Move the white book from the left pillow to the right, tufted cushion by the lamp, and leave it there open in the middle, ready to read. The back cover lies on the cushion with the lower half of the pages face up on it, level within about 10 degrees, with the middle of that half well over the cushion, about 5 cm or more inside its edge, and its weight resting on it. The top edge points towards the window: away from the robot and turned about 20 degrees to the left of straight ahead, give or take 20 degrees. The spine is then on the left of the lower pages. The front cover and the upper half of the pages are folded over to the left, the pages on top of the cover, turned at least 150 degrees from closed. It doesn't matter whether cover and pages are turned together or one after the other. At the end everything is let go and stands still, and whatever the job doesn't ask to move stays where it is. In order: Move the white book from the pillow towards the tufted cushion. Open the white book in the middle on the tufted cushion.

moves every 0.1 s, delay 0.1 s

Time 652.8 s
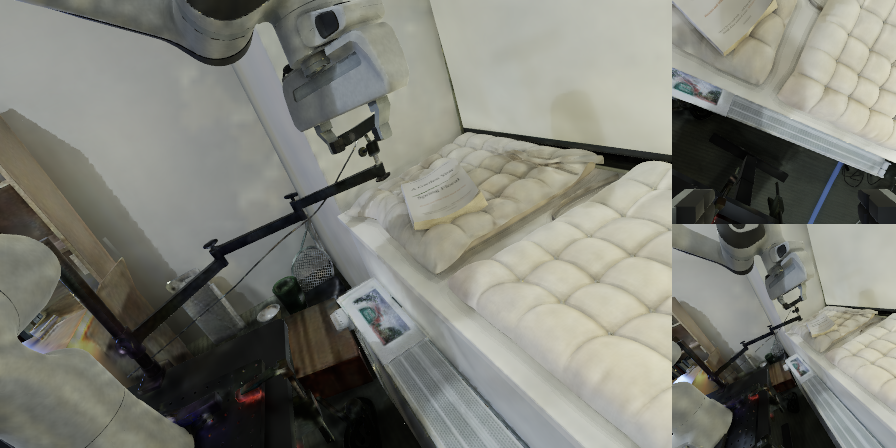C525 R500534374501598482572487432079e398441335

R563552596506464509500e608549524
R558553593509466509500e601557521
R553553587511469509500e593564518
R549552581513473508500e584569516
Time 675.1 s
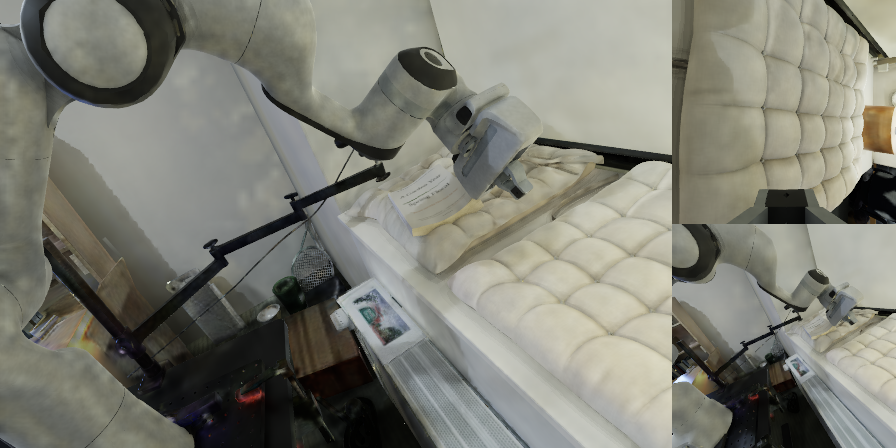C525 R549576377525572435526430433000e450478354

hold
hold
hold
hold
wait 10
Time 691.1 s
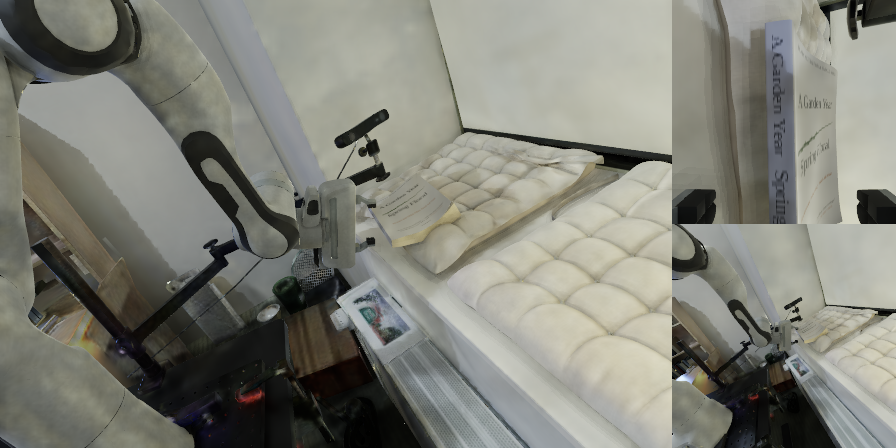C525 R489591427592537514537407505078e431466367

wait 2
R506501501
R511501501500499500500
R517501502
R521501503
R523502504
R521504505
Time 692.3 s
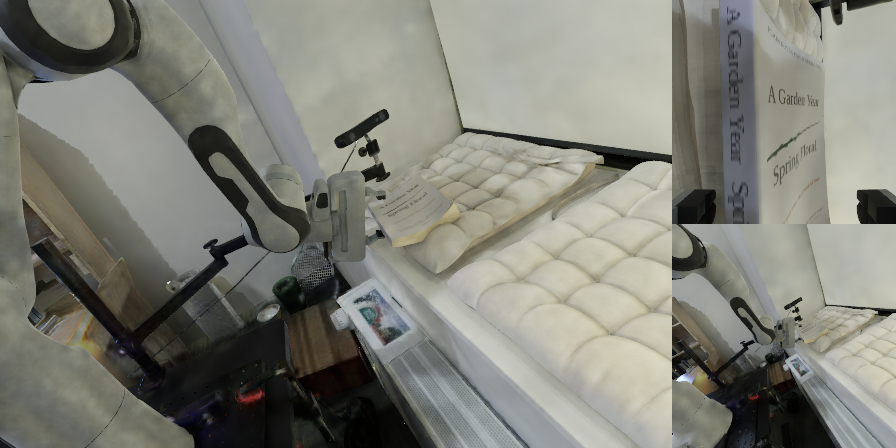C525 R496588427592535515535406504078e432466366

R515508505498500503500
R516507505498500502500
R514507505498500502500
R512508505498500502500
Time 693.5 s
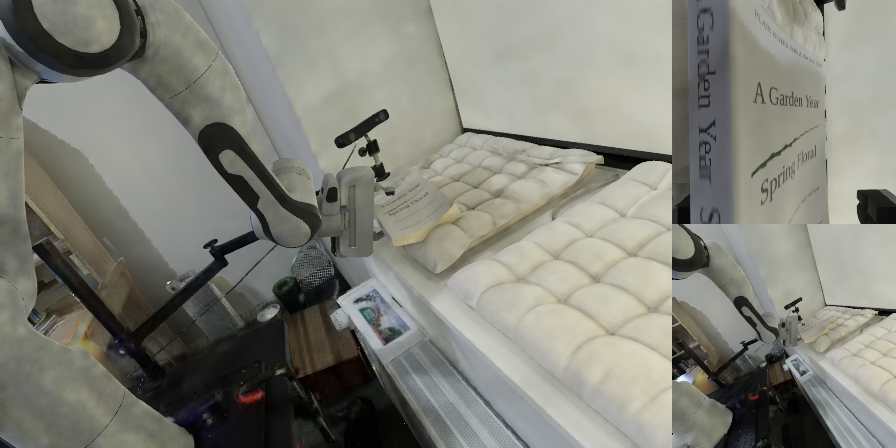C525 R500589428592537515537407505078e434467365

R501505501
R501501501500500500489
R501498501500500500489
R502493501500500500487
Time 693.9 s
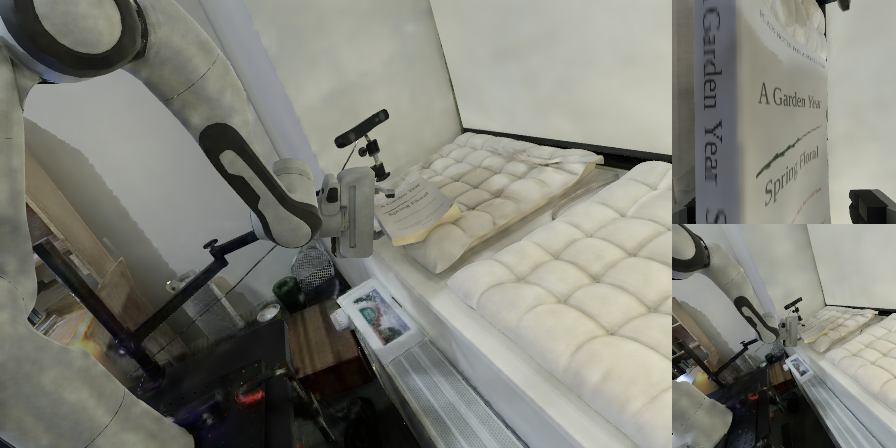C525 R500590428591538515538407505060e434468365

R502489501
R501486501500500500482
R500483501
R498480500500500499482
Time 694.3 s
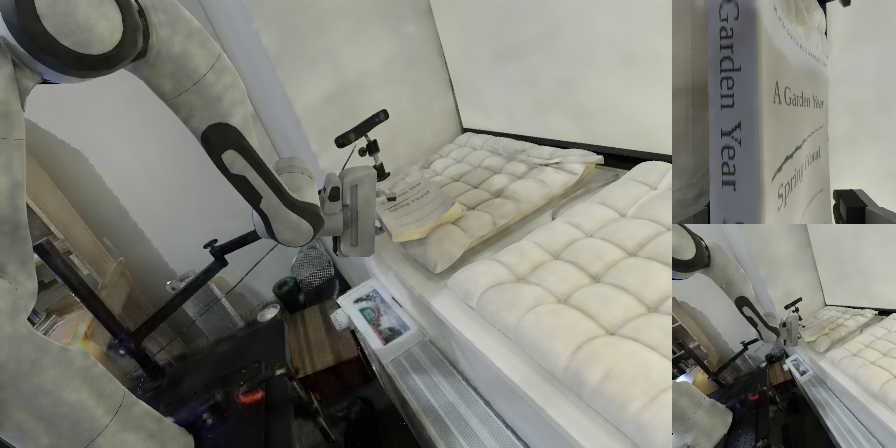C525 R502589429591538515538408506036e434468365

R497478500
R496480499500500500493
R495483498500500500508
R494486498
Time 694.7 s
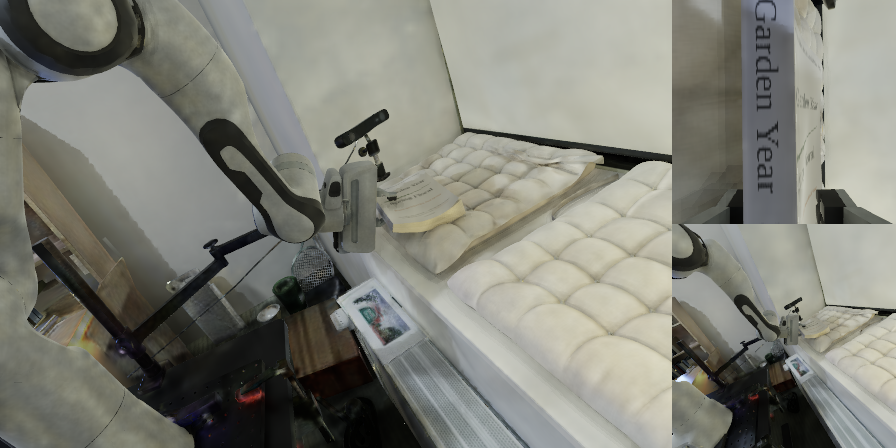C525 R502587429591538515537407506033e434467365

R493487498
R493488497
R493488497
R493489497
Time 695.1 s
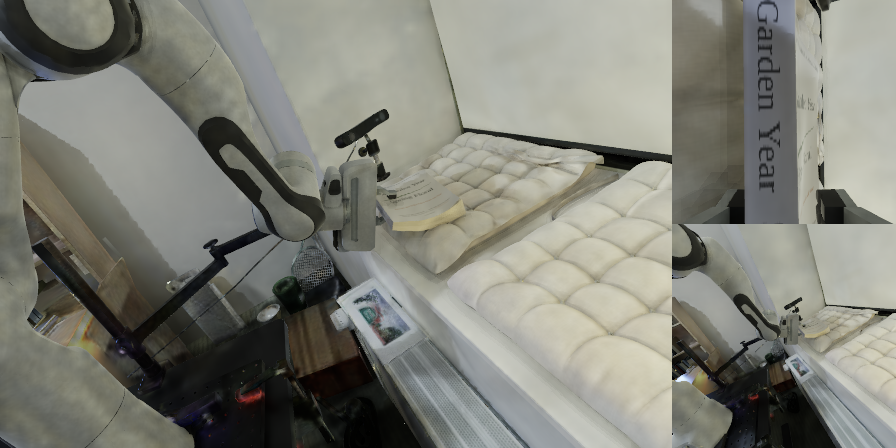C525 R503586430591538516537407506033e433466364

R493492496
R494496496
R496499497
R499501498
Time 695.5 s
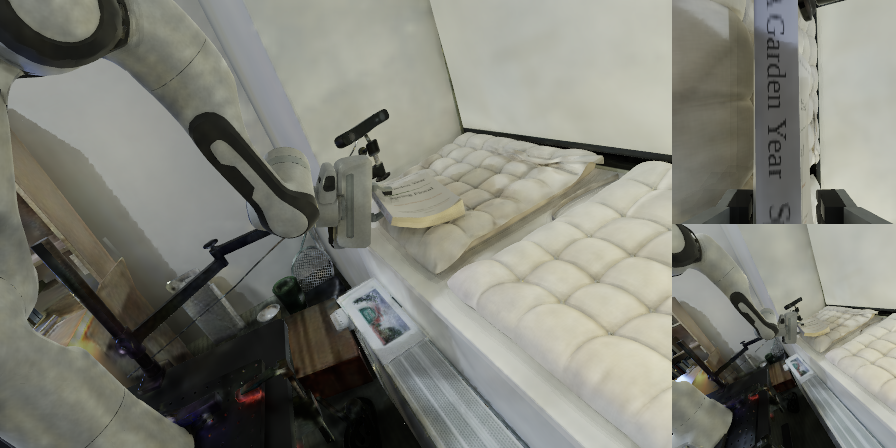C525 R501583429591538515537407506033e432464363

R501502499
R502502500
R502502501
R502502501
R502502501
R502502501
R502502501
R502502501
R502502501
R502502501
R502502501
R502502501
R502502501
R502501501
R502501501
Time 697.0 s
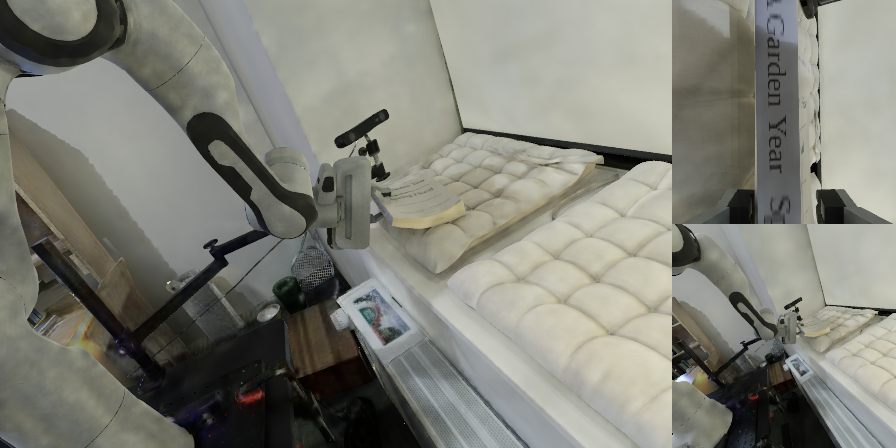C525 R501584428591538515538408506033e432464363

hold
hold
hold
hold
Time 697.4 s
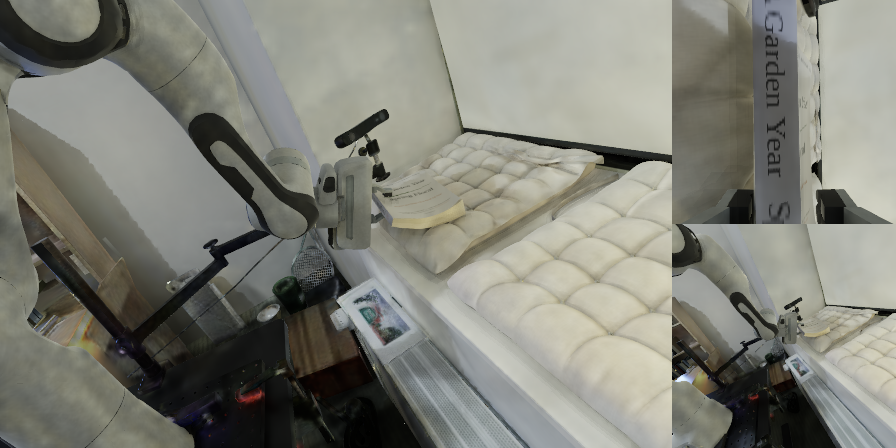C525 R501584429591538515538408506033e432464363

hold
R499499500500500500468
R499499500500500500468
R499499500500500500481
R499499500500500500481
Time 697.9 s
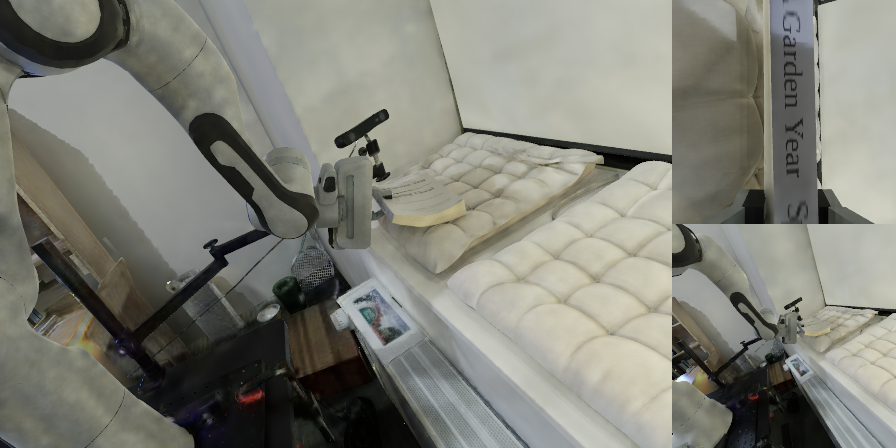C525 R501584429591538515538407506020e432464363

R499499500500500500481
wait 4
R499492498
R499485496
R499478494
R499473492
R497476492
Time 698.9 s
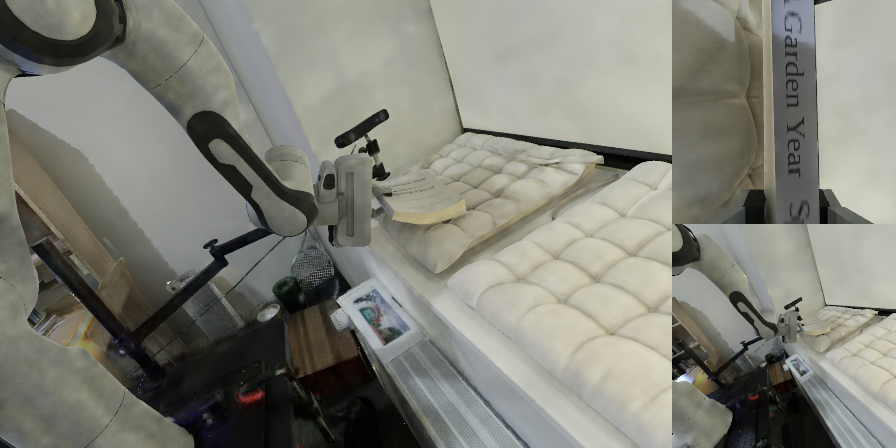C525 R502582429592537515537407505019e431463363

R496481492
R496486493
R495490494
R496492495
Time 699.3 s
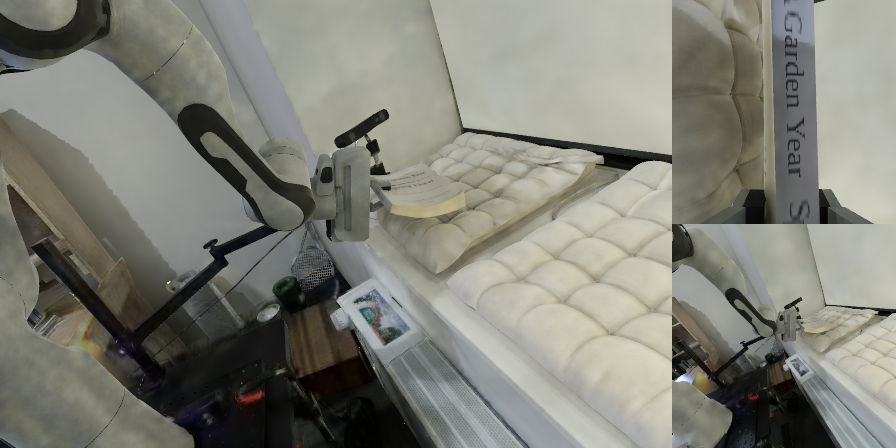C525 R502578428592537515537407505019e429461361

R496492495
R497492496
R498493497
R498496499
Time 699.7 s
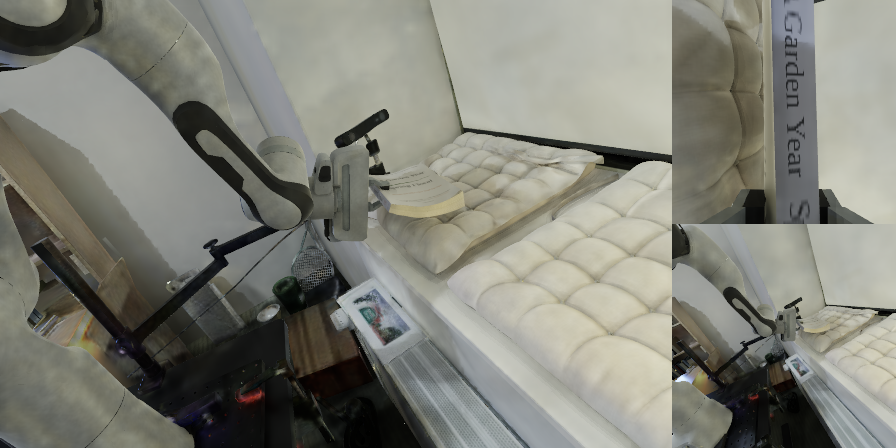C525 R501577427591538515538407506019e428460360

hold
hold
R500502501
R501502501
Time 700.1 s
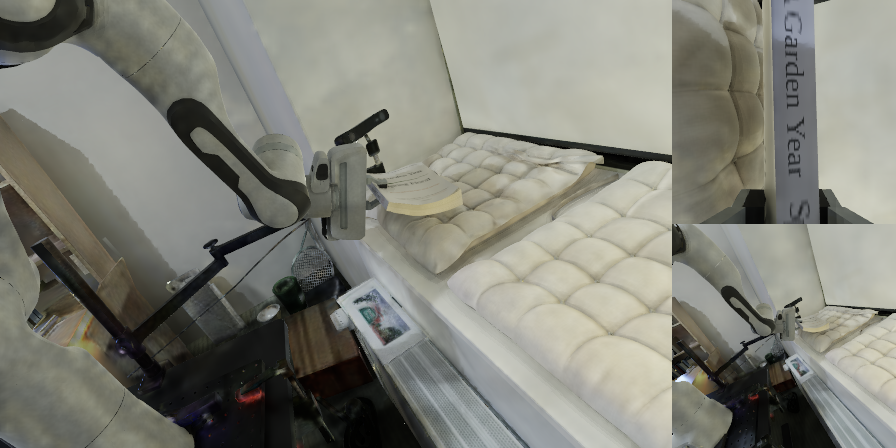C525 R501576427591538515538408506019e428459359

R502502501
R502502501
R501502501
R501502501
R510496489500506501490
R518491478500512503490
R520489475500513503490
R524484471501515503490
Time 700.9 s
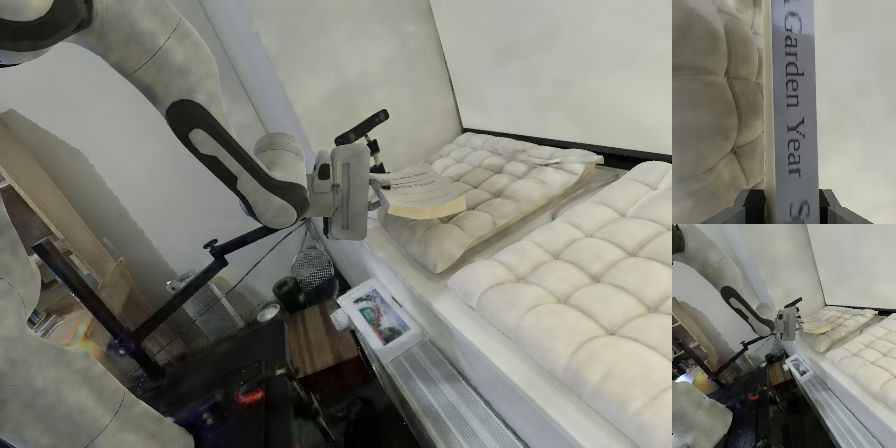C525 R504575422591540506540408502019e428458358

R524481469501517504490
R521483473501514504490
R522481471501515504490
R523481469501516504490
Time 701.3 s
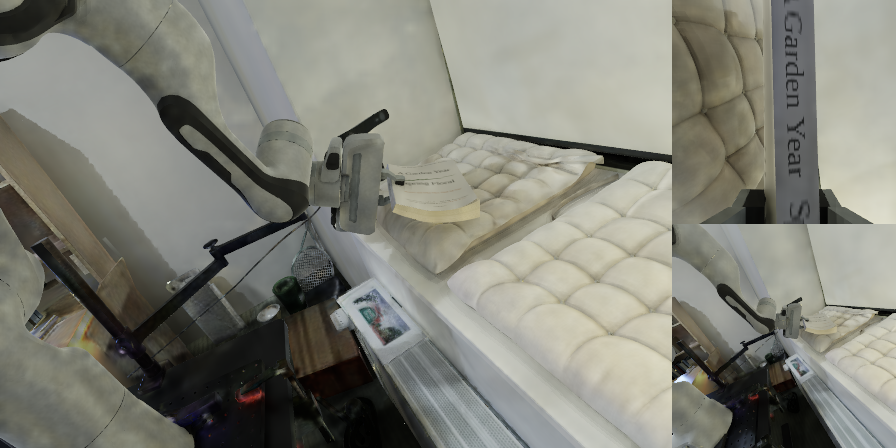C525 R510571413590544492543410495019e427457355

R521483472501514504490
R523484471501516504490
R526484469502518505490
R521487476501514504490
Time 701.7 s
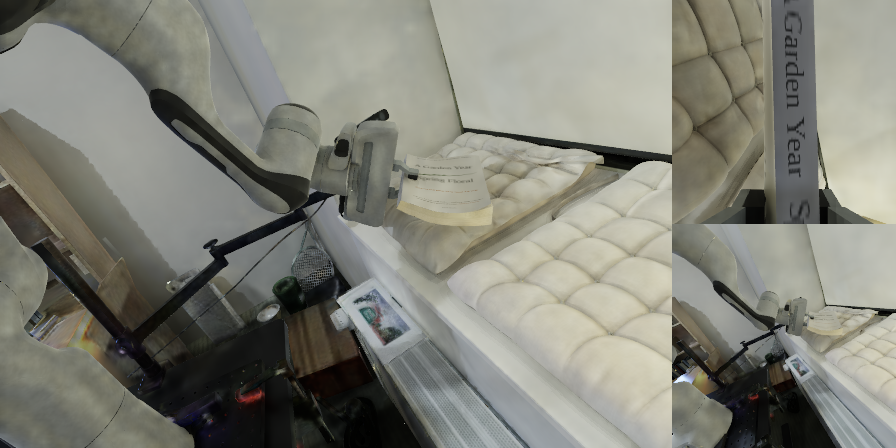C525 R516567403584548476546412486019e427455352

R524489476502515504490
R525492476503517504490
R529495476504521505490
R532499476504523505490
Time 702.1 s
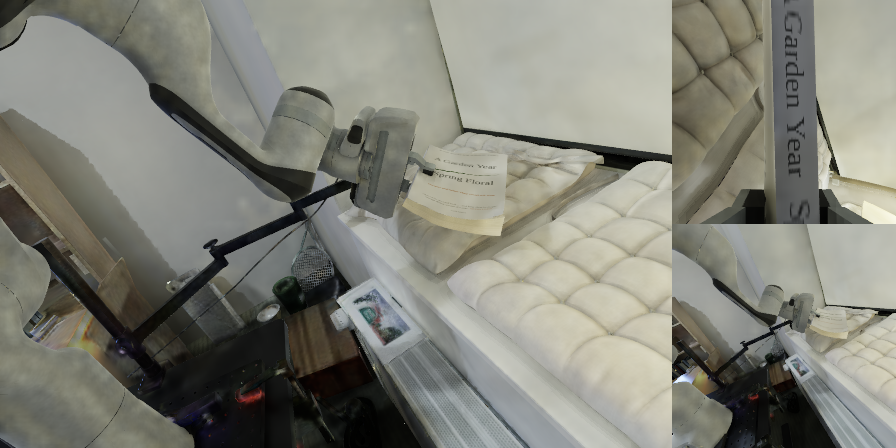C525 R522564396576554464547416474019e428456350

R534503478504524505490
R535508480504524505490
R536511482504524505490
R537512482504524505490
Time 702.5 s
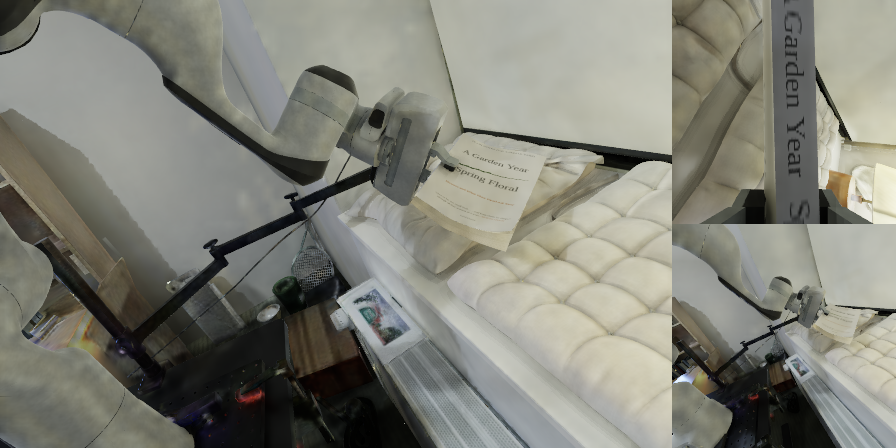C525 R529563389564560452545420460019e432458349

R537512482504524505490
R537512482503525505490
R537512482503524505490
R536513483503524505490
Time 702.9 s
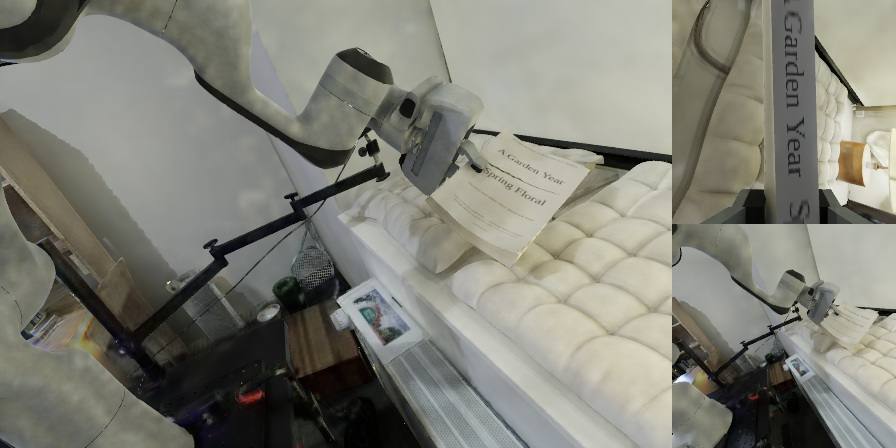C525 R538565382545567440536425444019e439464349

R527511489502517504490
R524513491501514503490
R521515492501513503490
R516513494500510502490
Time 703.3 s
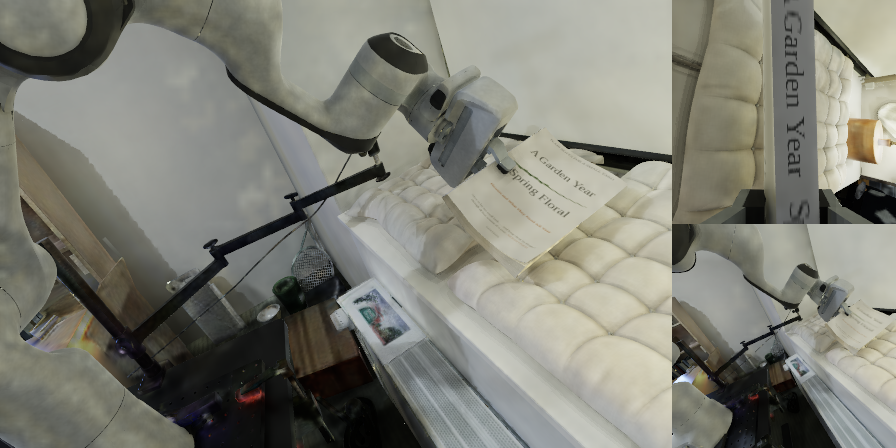C525 R545567379532571437529430435019e445470349

R514515495499508502490
R511516496499505501490
R508516496499504501490
R507515497498503501490
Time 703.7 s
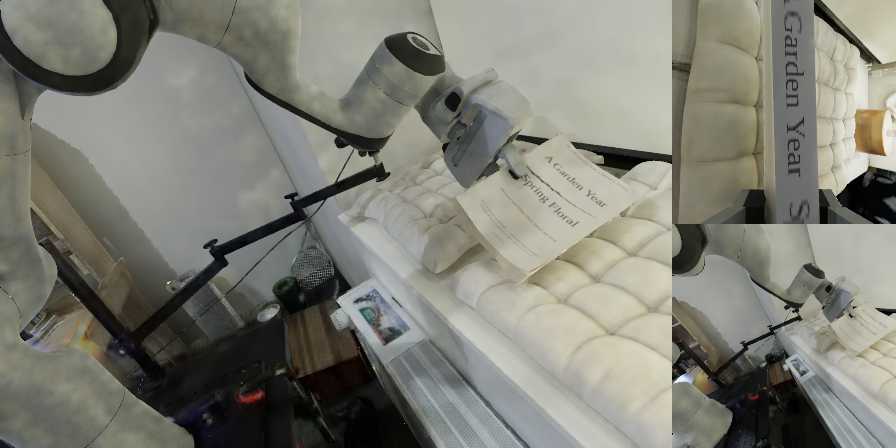C525 R547570378528573437527431433019e448474349

R506514497498503500490
R505514497
R504514497
R504512497498502500490
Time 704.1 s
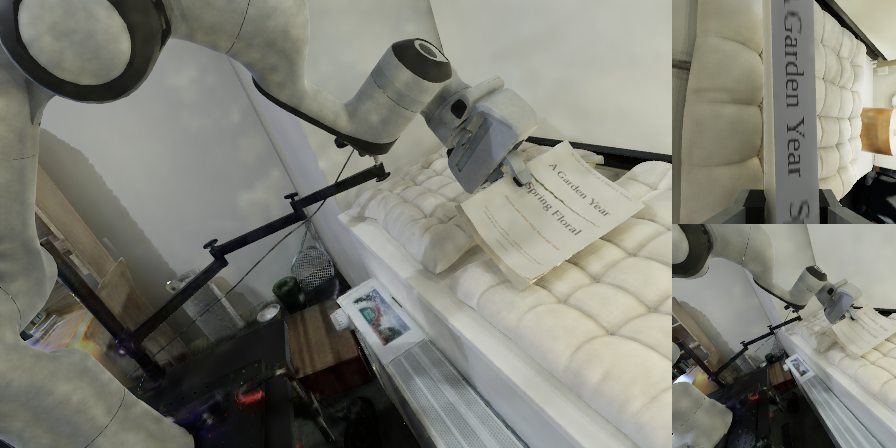C525 R548573377526573437527432432019e449476350

R504510497
R504509497
R504509497
R504509497
R503508498
R503508498
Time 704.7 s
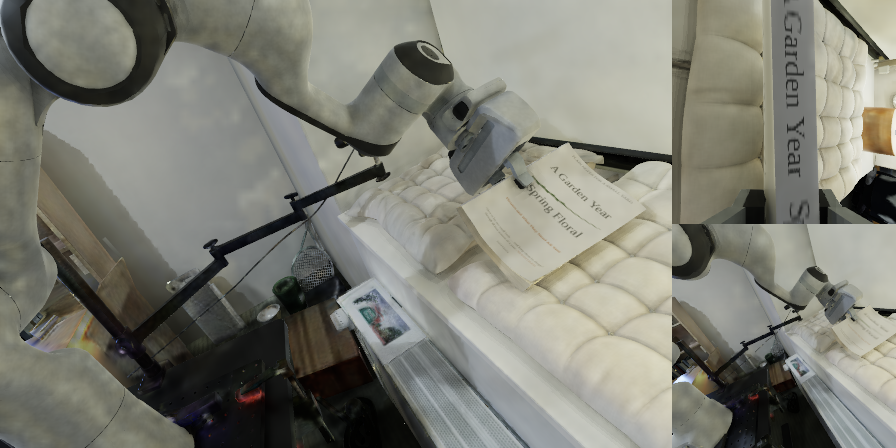C525 R548574377526573437527431432019e450477350

R502507497
R502507497
R502506497
R502506497
